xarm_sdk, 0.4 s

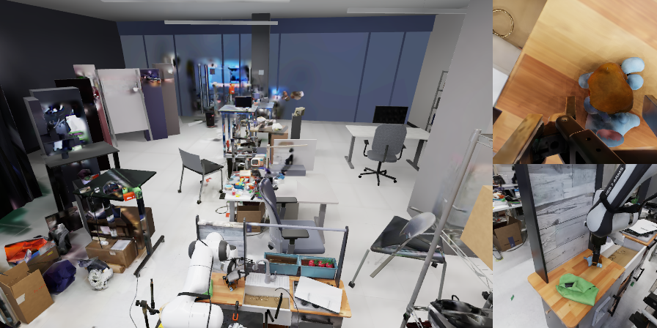R 629 -25 182, 0 0 -100, -55 83 0, 63. Camera -661 -335 1710, 91 15 -40, 16 -99 0
arm.set_servo_cartesian([629.1, -25.3, 181.6, -180.0, -0.3, -146.4])
arm.set_gripper_position(603)

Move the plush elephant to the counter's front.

arm.set_servo_cartesian([629.3, -25.1, 180.1, -180.0, 0.4, -147.1])
arm.set_gripper_position(21)
